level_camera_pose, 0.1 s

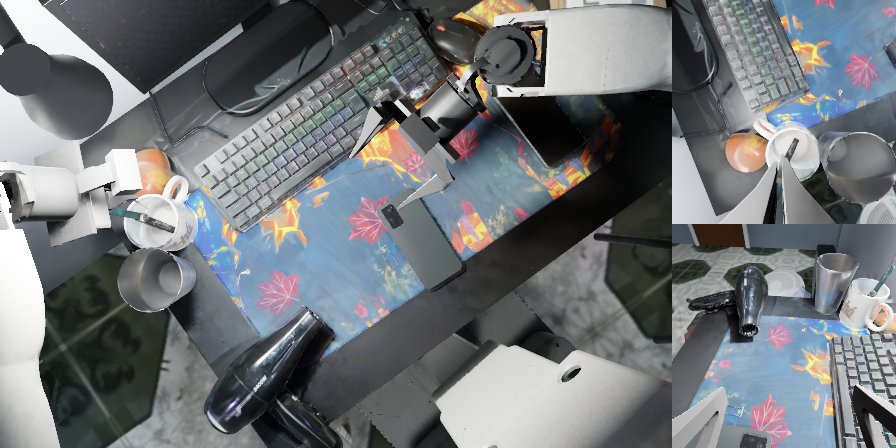R 60 711 114, -67 42 -62, -68 0 73, 89. L -259 666 82, 41 91 9, 23 -1 -97, 4. Camera 904, 0 100 7, 100 0 0
R515678278433542438432500573089 L435667271541591509523499403004

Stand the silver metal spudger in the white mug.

R515678278433542438432500573090 L434666271541591509522499402000
